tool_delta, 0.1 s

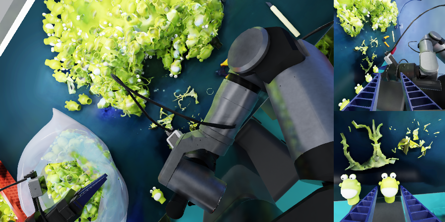R -25 746 -188, 0 100 -1, 68 0 73, 47. L -266 545 -213, 65 38 66, 39 -91 14, 41. Camera 763, -19 98 -8, 98 19 0

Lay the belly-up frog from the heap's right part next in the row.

R501500499500500500501 L500500500500500500499
